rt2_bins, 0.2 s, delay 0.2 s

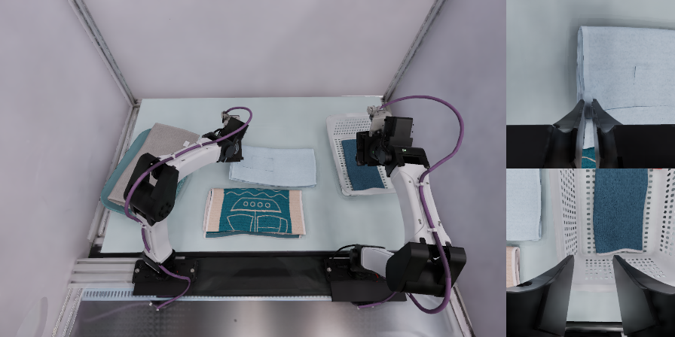R 310 -334 206, 68 0 -73, 4 -100 5, 46. L 396 97 82, 60 -2 -80, 0 -100 2, 9. Camera -172 10 943, 51 1 -86, 0 -100 -2

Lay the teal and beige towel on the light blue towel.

0 127 128 128 128 128 127 123 128 142 115 136 127 129 254
